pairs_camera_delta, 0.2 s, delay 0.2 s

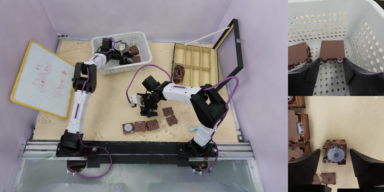R 15 78 1031, -50 48 73, -21 -88 44, 76. L -74 -231 1190, 96 4 29, 9 89 -45, 57. Camera 975, 4 -46 -89

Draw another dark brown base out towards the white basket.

R: position x=-1 y=+0 z=+1 rotation rx=+0.0 ry=+0.0 rz=-0.1 grip=-4 | L: position x=+0 y=+0 z=+0 rotation rx=+0.0 ry=+0.0 rz=+0.0 grip=-41
